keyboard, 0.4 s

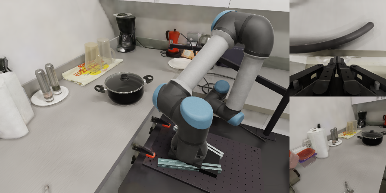R 480 747 935, 23 86 47, 90 -1 -43, 1. Camera 675, 0 58 82, 100 0 0

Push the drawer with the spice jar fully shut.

> d1 r7 s1 l1 x1
